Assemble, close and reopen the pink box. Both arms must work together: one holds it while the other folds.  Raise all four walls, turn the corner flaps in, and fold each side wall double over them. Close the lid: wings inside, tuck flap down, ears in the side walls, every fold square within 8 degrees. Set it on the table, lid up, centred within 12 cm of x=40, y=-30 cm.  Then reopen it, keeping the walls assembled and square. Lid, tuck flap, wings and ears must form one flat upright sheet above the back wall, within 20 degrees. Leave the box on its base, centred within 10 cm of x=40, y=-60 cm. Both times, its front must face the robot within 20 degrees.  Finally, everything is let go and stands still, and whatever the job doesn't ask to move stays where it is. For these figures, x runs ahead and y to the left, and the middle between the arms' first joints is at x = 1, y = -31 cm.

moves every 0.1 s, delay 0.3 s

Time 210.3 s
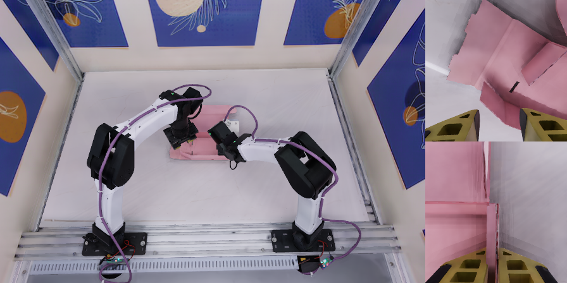C560 R516736383502580560600498500005 L472722374499600505585499552035

L494503495496497499500
L494503495496498500500
L496502495497499500500
L498501496
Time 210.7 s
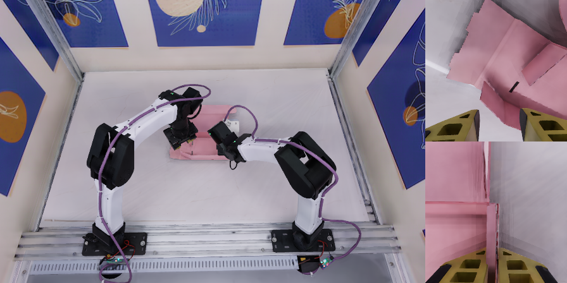C560 R516736383502580560600498500005 L472722374499600504584498554035

L499501497
hold
hold
hold
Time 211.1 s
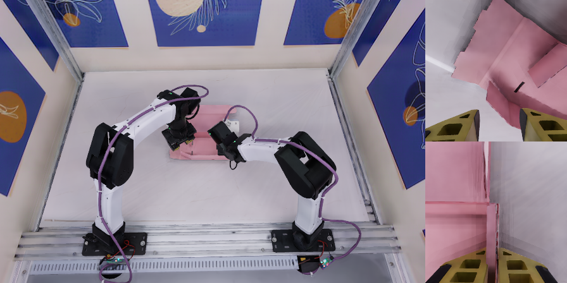C560 R516736383502580560600498500005 L471722373500600502583499556035

hold
L499505499502497502500
L498511497504494504500
L500515498504495504500
L504515506506497502500
L507513512508500501500
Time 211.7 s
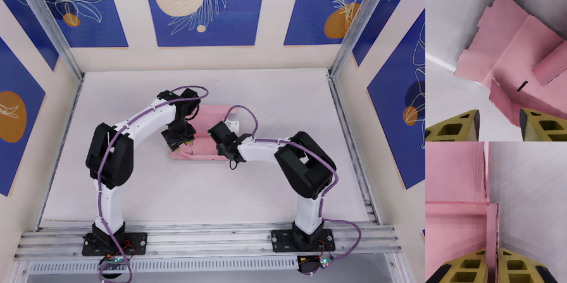C560 R516736383502580560600498500005 L470723371499600500582501557035

L507509512508501501500
L507509511507501501500
L507509511506501501500
L507511510506502501500
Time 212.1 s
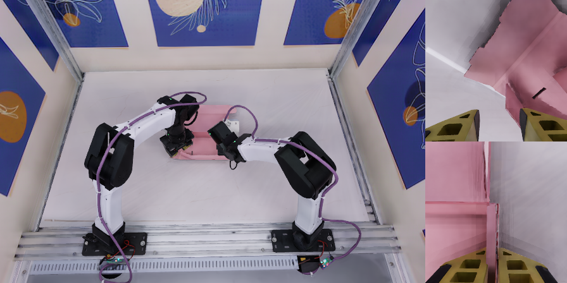C560 R516736383502580560600498500005 L468727369497600498579504561035

L507512510506502501500
L507513509505502501500
L507510509505502501500
L507508509505502501500
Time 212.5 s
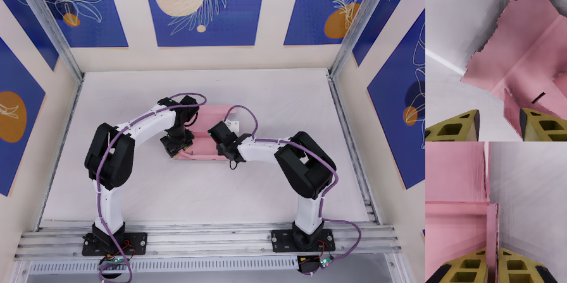C560 R516736383502580560600498500005 L469729369497600500579502561036

L506508508504502502500
L506508508504502502500
L506507508504502502500
L506507508504502502500
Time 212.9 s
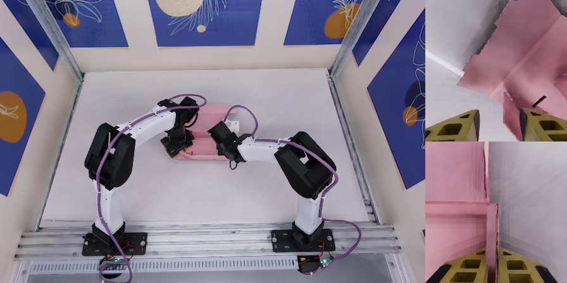C560 R516736383502580560600498500005 L469730370498600500579502561036

L505507507504502502500
L503507505
L501507503
L499506501
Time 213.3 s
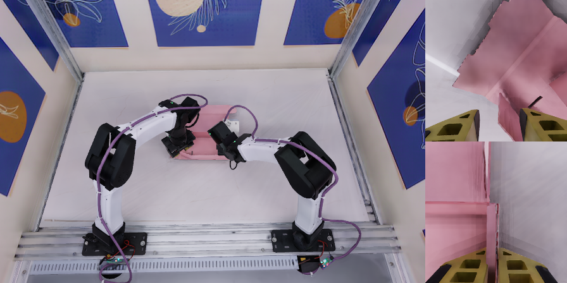C560 R516736383502580560600498500005 L470730371497600503580500560036

L499504500
hold
hold
hold
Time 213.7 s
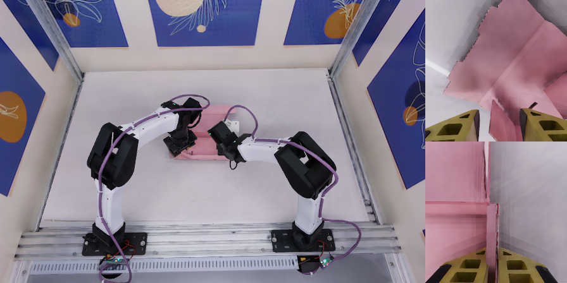C560 R516736383502580560600498500005 L470732372496600505580500560036

L505500501499503500500
L511499504499507500500
L516498507499511500495
L518493509500512499495
L514490507500511500500
L510491502498516501495
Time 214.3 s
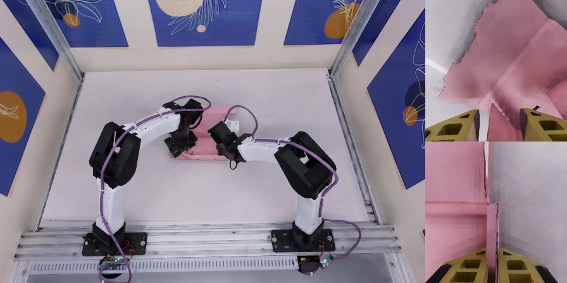C560 R516736383502580560600498500005 L471734372495600504581501558035

L509493499497521502495
L506494497497519502500
L506494496497520502500
L507493496497522502500
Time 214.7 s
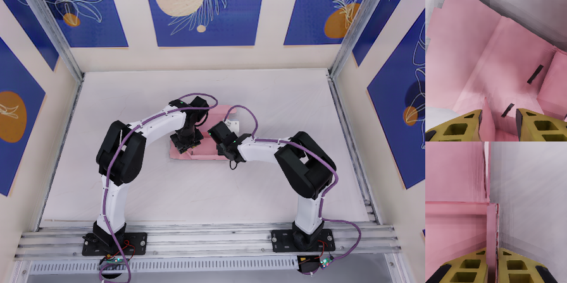C560 R516736383502580560600498500005 L476733375497600506587500549028

L506493497498520501500
L504493497498521501495
L502494497498523501495
L501493497498525502494
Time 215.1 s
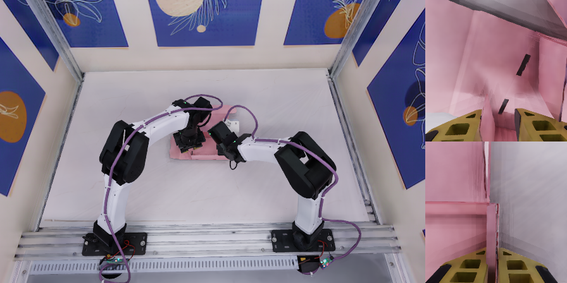C560 R516736383502580560600498500005 L478733375496600505594502533027

L502494496498527502494
L502494496498521501494
L501494497498514501494
L500493498498508500494
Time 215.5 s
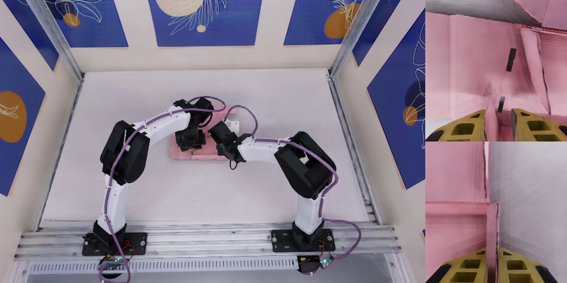C560 R516736383502580560600498500005 L479733375496600505599503514020

L500494498498505500495
L500494497498504500500
L500494498499504500500
L500494498
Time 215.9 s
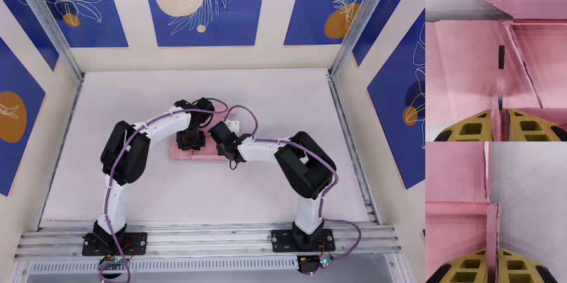C560 R516736383502580560600498500005 L479733374496600505600504503012

L501494499
L501495500
L502495500
L502496500
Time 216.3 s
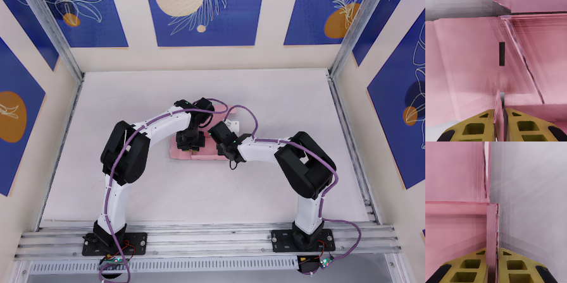C560 R516736383502580560600498500005 L479733374495600504600505499010

L501497500
L502497500
L502497500
L502497500
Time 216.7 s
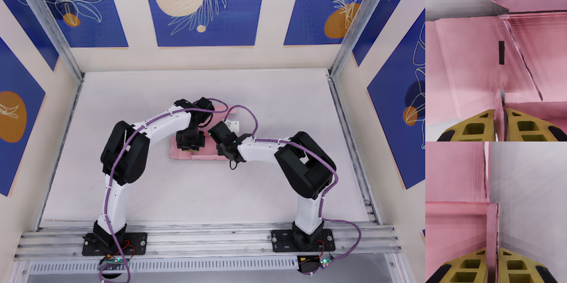C560 R516736383502580560600498500005 L479733374495600504600505498010

L501497500
L501497501
L501498501
L501498501
L501498501
L501498501
L502498500
L504499500
L503499500500499500495
L503499500500499500495
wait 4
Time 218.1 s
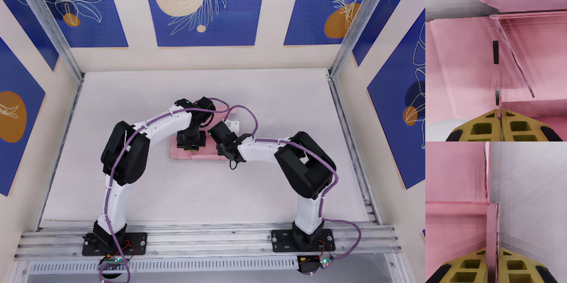C560 R516736383502580560600498500005 L480732374496600505600504498002

L500502500497499500500
L500503500495499500500
L499504500495499500500
R501502500 L499507500495499500500
R501503499 L500509500496500500515
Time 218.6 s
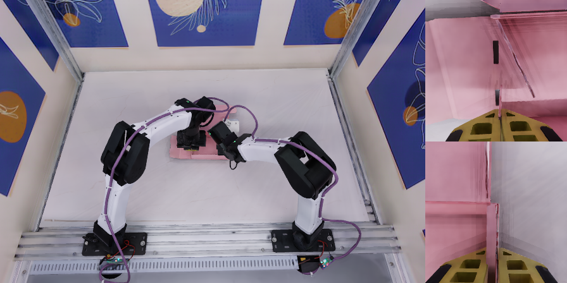C560 R516736383502579561600498500005 L480731374496600504600504498001

R501503499 L501509499496500500515
R501503499 L500510499497500500510
R501503499 L497512497496500501500
R501503499 L496511497497500502500
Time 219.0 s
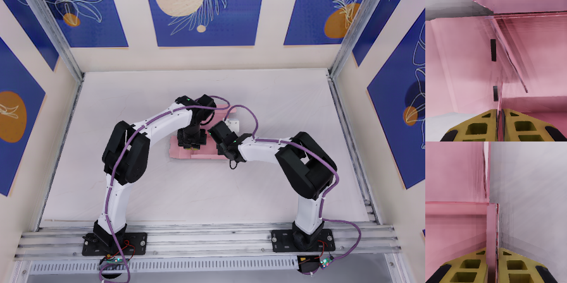C560 R516735383501579561600498500005 L481730374496600503600504498011

R501503499 L495507498
R501503499 L499503498500500497515
R501503499 L502501498502500493515
R501503499 L506500498504500489522
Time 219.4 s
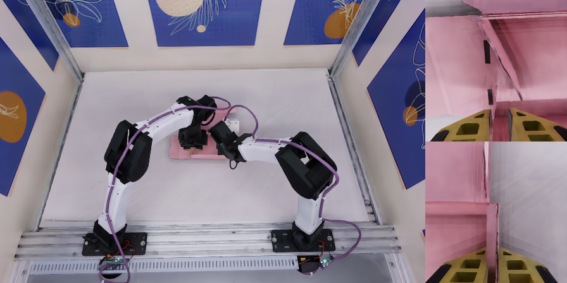C560 R516735383501579561600498500005 L481732374496600501600504498016

R501503499 L512493503507499485514
L514484507509500486508
R498499502 L514482508508500489500
R499499502 L512483520507501492500
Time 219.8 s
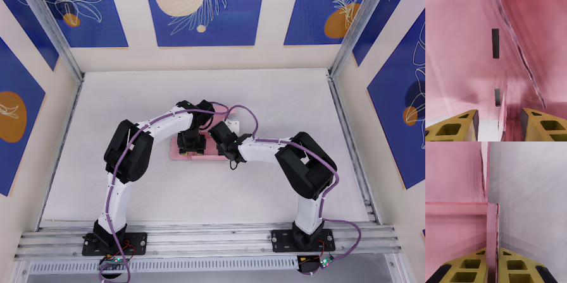C560 R516736383502580560600498500005 L480736371498600497600502499040

R499499502 L509486529507501494500
R498498502 L508486531507500494500
R498498502 L504492529504500496500
R498498502 L501498522
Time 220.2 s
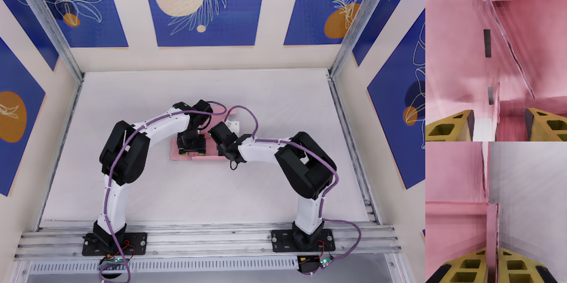C560 R516736383502580560600497500005 L482735372505600500600495500044

R498498502 L502499519
R498498502 L501497516
R498497502 L501496513
R498497502 L499496510502502501495
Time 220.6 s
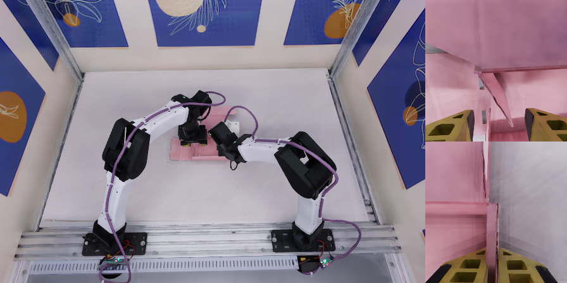C560 R516737383502580560600497500005 L483733380509600504600491501044

R498497502 L497496507502502504495
R499498502 L495497505502502506494
R499498501 L494497505503501507494
L493498505503501508494
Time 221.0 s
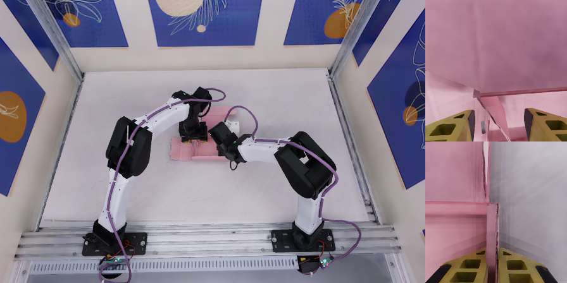C560 R516737383502580560600497500005 L484733383509600503600491500042

L492498505503501509494
L492497506504501509494
L492497505504501509494
L494497504504501508494
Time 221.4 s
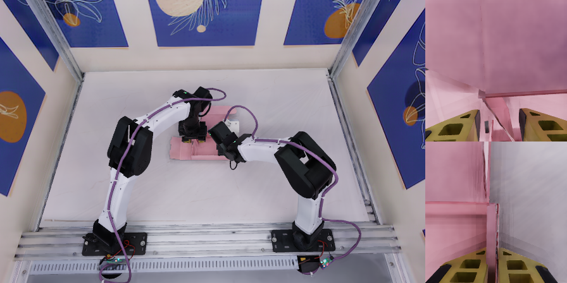C560 R516736383502580560600498500005 L482733383505600503600495500033

L497497504504502506494
L499497504503502504494
L500497503503502503494
L501497504503502503494
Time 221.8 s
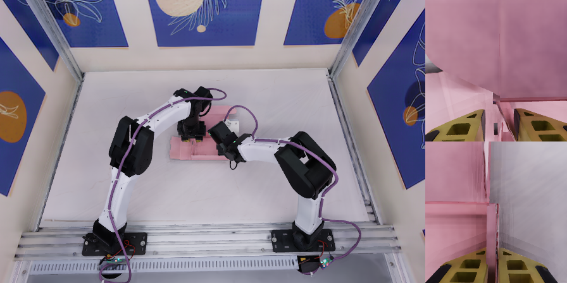C560 R516736383502580560600498500005 L480733384499600503600501501025

L501498503503501503494
L501498502502501502494
L500500501501500501495
L499500501500500500495
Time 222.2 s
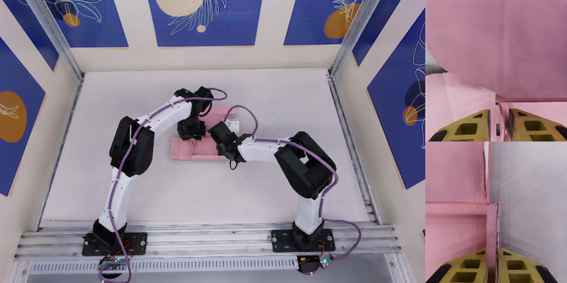C560 R516736383502580560600498500005 L480732385497600505600503500017

L499500501500500500495
hold
hold
hold
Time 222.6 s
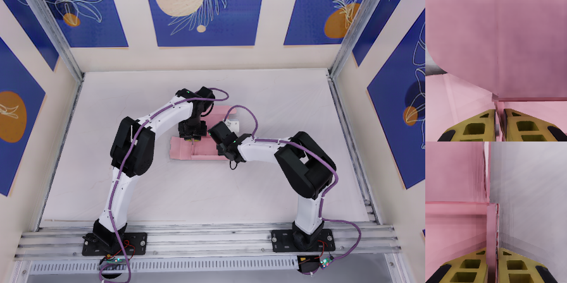C560 R516736383502580560600498500005 L480732385496600506600504499007

hold
L500500500500500500519
L500500500500500500519
L500500500500500500511
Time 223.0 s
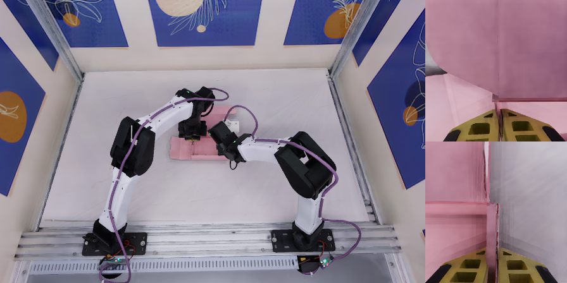C560 R516736383502580560600498500005 L480732385496600506600504499004

hold
hold
hold
hold
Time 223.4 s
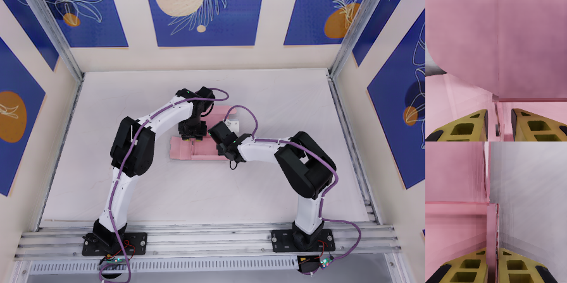C560 R516736383502580560600498500005 L480732385496600506600504499022

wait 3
L500479500
L500458500
L500461500
L497477496
L482494487497500494505
L472496487499500486505
L467491489503499477508
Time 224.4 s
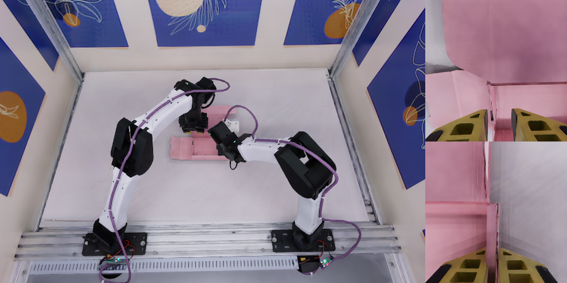C560 R516736383502580560600498500005 L482722387498600509600502499022

L472477502510498469506
L481472509514499464508
L487475508514502464505
L493489507512503467506
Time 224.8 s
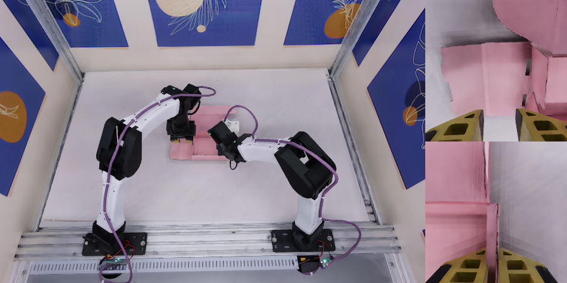C560 R516736383502580560600498500005 L469726379502600500600498502030

L499499506510504471500
L505502506509504475500
L509496507509504480500
L509492508510503482500
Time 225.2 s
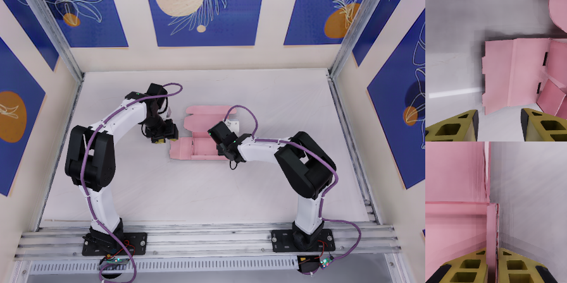C560 R516736383502580560600498500005 L459724378528596506596472506038

L507491508510503484500
L504493505509502485500
L503492505508502486500
L503491505508502486500
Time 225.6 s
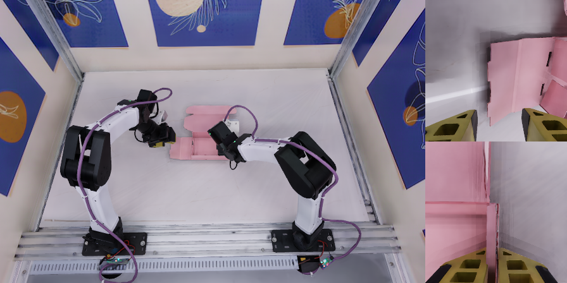C560 R516736383502580560600498500005 L458729378540591506591459505039

L504491505508502487500
L503493504508501487500
L504492503507501488500
L505490504507501490500
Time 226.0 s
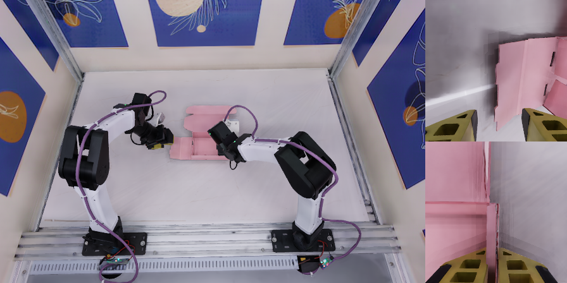C560 R516736383502580560600498500005 L456731378547588507588453504039

L506488505507501491500
L507488505507501492500
L506488503506501493500
L505489503506501493500
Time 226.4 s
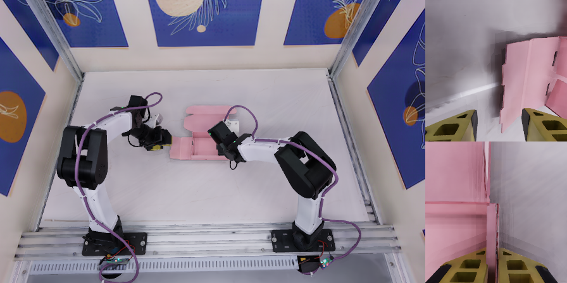C560 R516736383502580560600498500005 L456732378550586508586449504039

L504488503505501494500
L503489504505501496500
L503492503504501498500
L502497501
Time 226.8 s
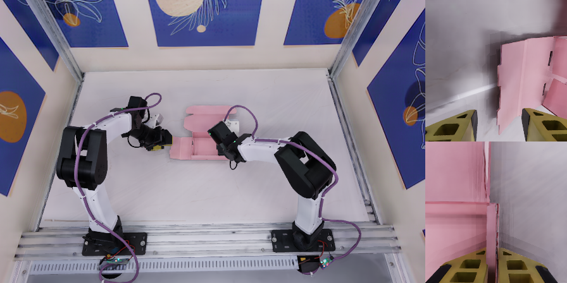C560 R516736383502580560600498500005 L456731378553584509584446503039

hold
L500502499
L500502499
L500502499
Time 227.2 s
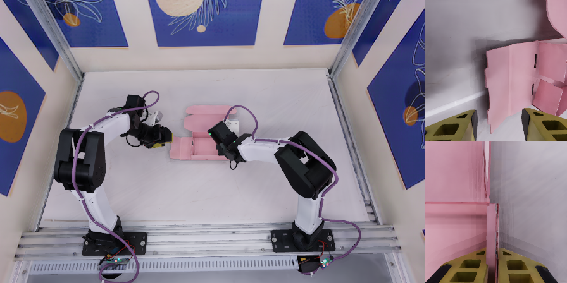C560 R516736383502580560600498500005 L457729379556582513582443500039

L500502499
L500502499
L500502499
L500502499
L500502499
hold
L507492499498500507496
L514483500497500513500
L519472502497500518494
L520467502497499521494
L522481499495497524494
L524499493492495526495
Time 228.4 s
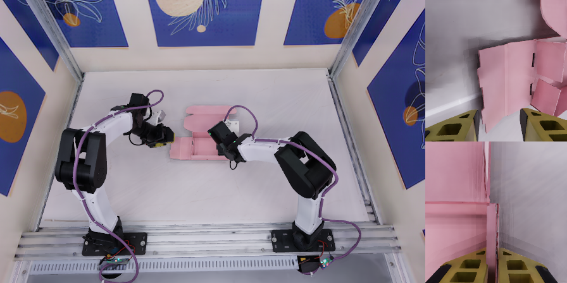C560 R516736383502580560600498500005 L460726380552585512585448497035

L519512491490494524500
L519520492489493525500
L519518495491493527500
L516512498494493524500
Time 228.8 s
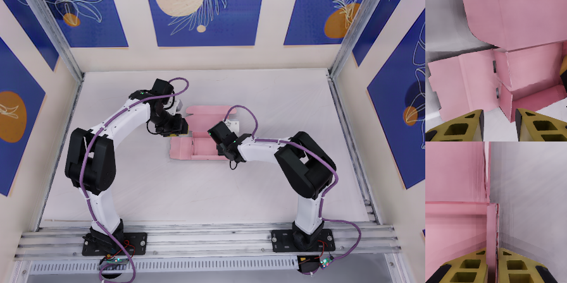C560 R516736383502580560600498500005 L473717381537592512593464491028

L506509495495494518500
L491508494496493513500
L484516497497493510500
L486524501498494508500
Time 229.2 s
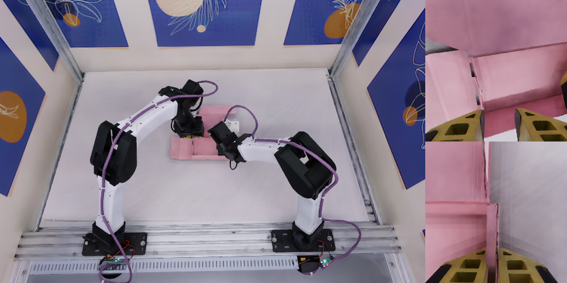C560 R516736383502580560600498500005 L485721380521598507598480493028

L488533500498495507500
L490539502498495506500
L489531505499496505500
L487522507500496504500
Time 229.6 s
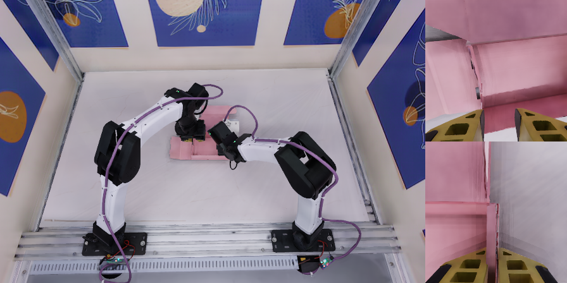C560 R516736383502580560600498500005 L484723378515599504599485495028

L483514508501496504500
L481510508501496504500
L480507507501497504500
L481504506502498503500
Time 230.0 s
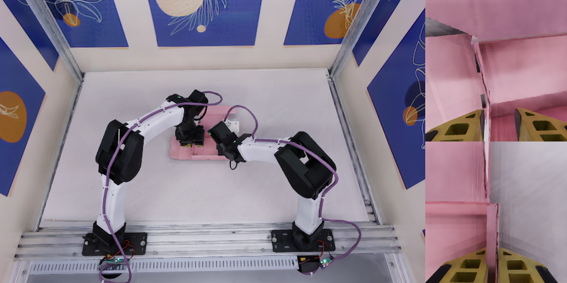C560 R516736383502580560600498500005 L482730377513599502599487496028

L487500505502498503500
L493493506502498503500
L496474507503499502500
L497458508504499502500
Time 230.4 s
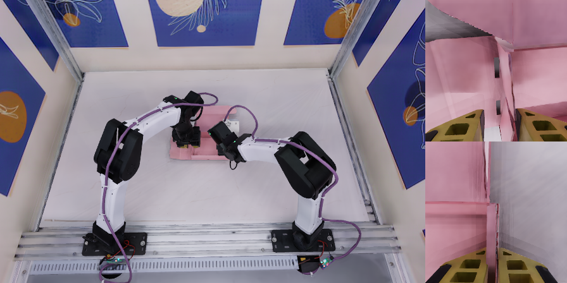C560 R516736383502580560600498500005 L479732377512599501599488498028

L496461506503499502500
L493472501502499503500
L477484497501498497504
L465489498502498490500
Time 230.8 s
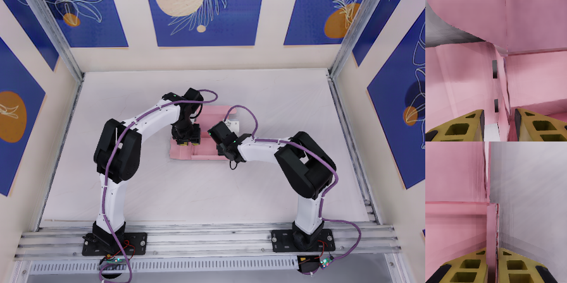C560 R516736383502580560600498500005 L480728379514599503599486498028

L455490501504497484508
L460489508507498480506
L480489512508500483500
L492498510507502484500
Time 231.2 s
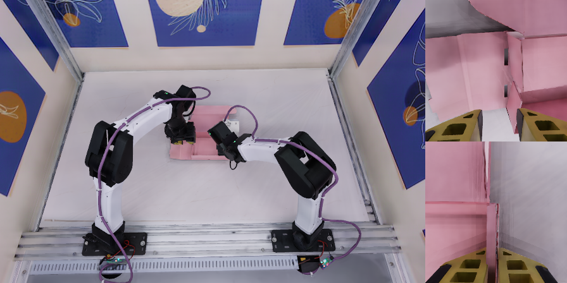C560 R516736383502580560600498500005 L472725377517599502599483500032

L498504508507503486500
L497508504505502487500
L496502508505501490500
L498498511506500490507
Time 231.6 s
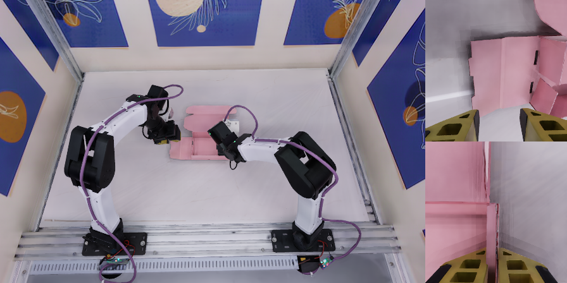C560 R516736383502580560600498500005 L462725378532595507595468503036

L499497510507500491507
L497499506505500492500
L496499506505500493500
L496498508505500493500
